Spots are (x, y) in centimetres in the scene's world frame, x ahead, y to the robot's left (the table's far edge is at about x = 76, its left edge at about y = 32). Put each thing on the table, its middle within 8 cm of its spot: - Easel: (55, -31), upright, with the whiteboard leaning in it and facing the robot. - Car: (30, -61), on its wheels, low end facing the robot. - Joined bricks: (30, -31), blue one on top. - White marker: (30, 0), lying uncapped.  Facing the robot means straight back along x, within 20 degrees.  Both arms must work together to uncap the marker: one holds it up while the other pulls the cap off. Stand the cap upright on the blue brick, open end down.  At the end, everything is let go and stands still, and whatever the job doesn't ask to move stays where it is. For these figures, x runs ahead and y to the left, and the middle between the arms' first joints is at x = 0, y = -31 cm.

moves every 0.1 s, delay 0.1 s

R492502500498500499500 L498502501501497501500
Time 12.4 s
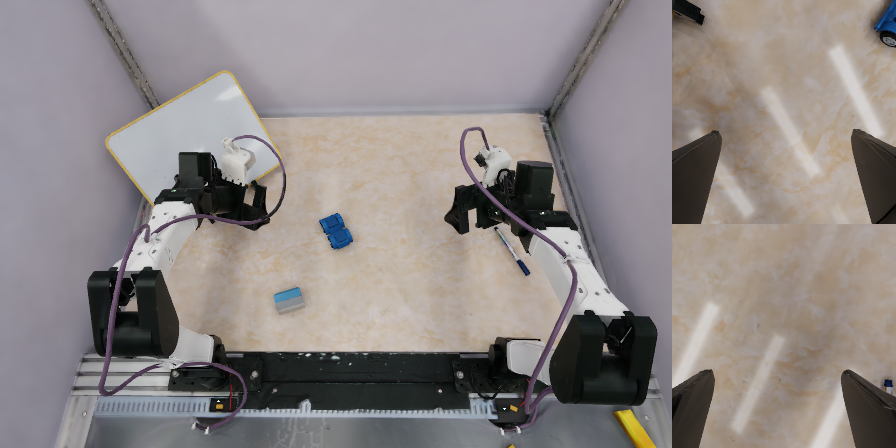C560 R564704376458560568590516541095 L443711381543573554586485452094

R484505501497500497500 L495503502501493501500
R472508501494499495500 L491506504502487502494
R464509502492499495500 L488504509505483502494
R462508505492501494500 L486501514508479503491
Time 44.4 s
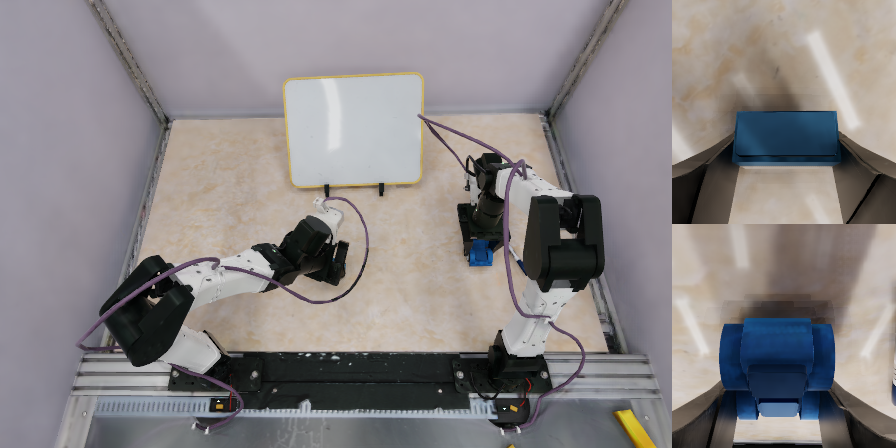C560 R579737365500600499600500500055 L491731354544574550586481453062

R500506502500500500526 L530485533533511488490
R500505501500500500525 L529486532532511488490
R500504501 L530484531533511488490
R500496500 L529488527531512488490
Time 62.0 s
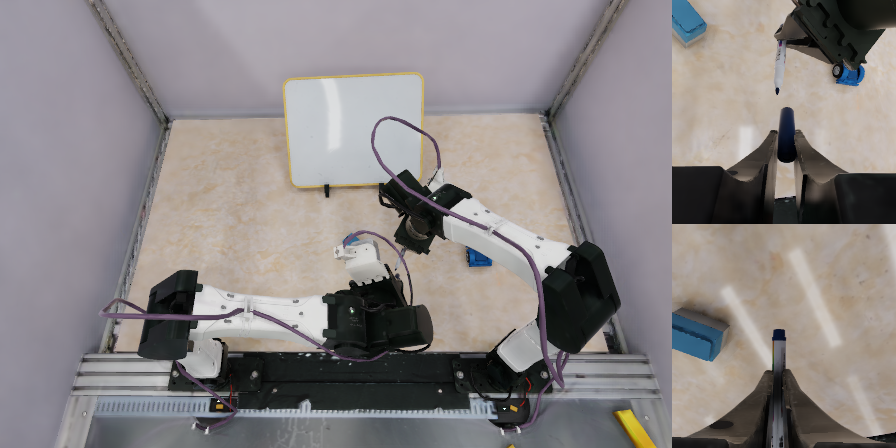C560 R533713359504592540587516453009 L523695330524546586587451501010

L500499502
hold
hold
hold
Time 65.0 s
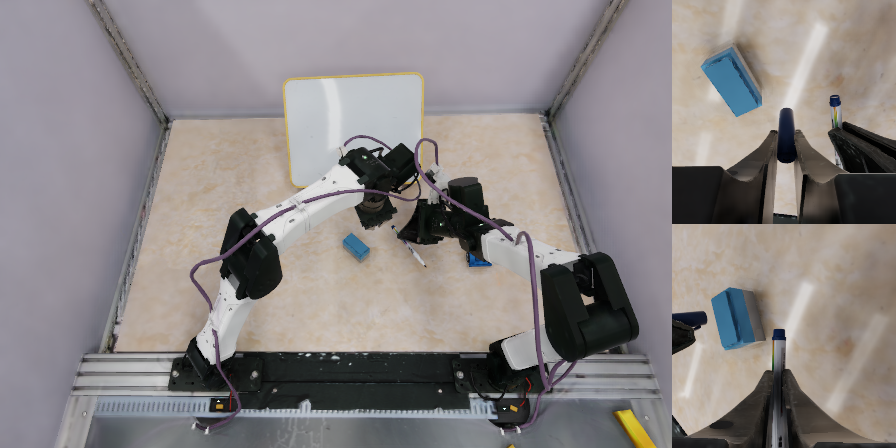C560 R529719370432556548573557537009 L513711371497595532593491536010

R494498497505494504492 L488517488480503505491
R496500496504495503492 L488518488483503504491
R497501496503496502492 L487518488486502503491
R498502496502497502492 L488516486488502502491
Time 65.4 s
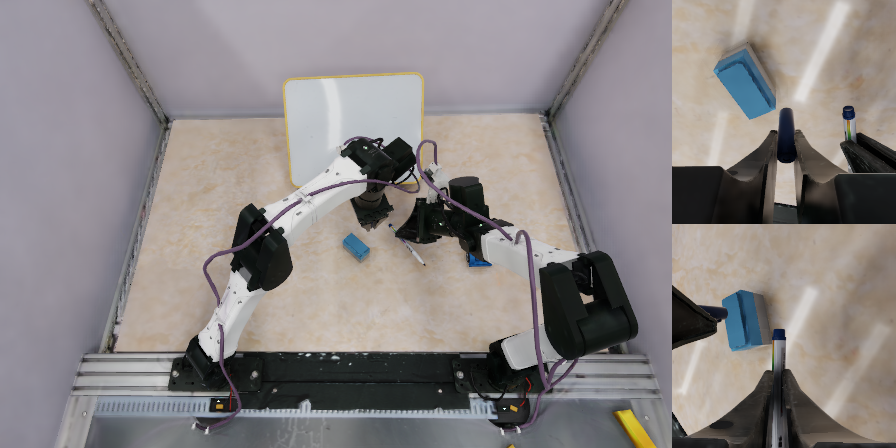C560 R528719370430554547571558541009 L511713372494597523594497535010

R498500498 L491516485489502502491
L492514486491502501491
L494512488492501500491
L494511489493501499491
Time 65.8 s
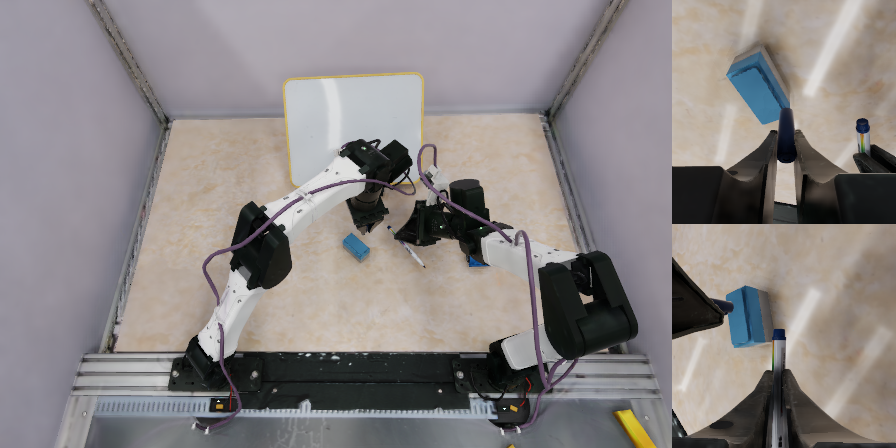C560 R528718370428551546569558543009 L509717370491598519594502534010

L496506491494501498491
L498503492495501497491
L500498492496501496491
L500497491496501496491
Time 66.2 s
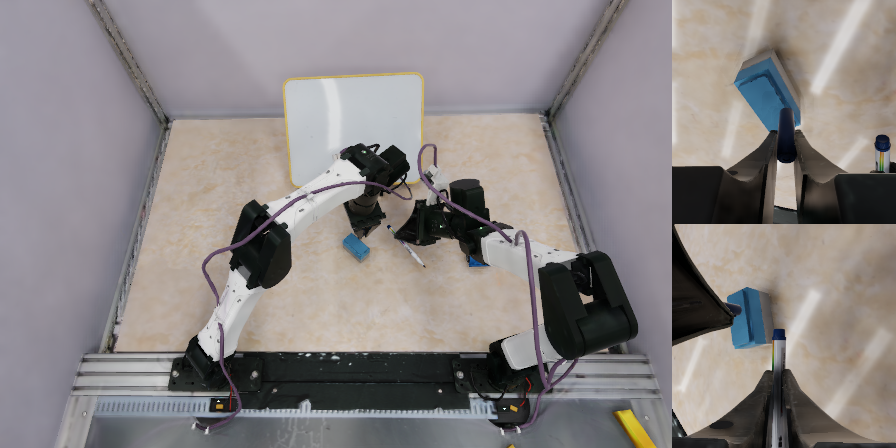C560 R528718370428551546569558543009 L508720370490598518594504534010

L500496491496501496491
L500494491496500496491
L501493493497500496491
L501494495498500497491
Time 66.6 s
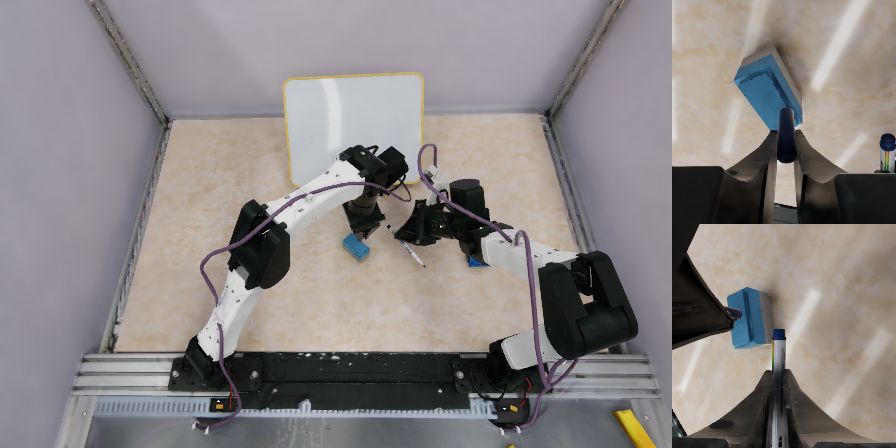C560 R528718370428551546569558543009 L508719369492598516594502534010

L500498496
L499502498
L499504499
L499503500
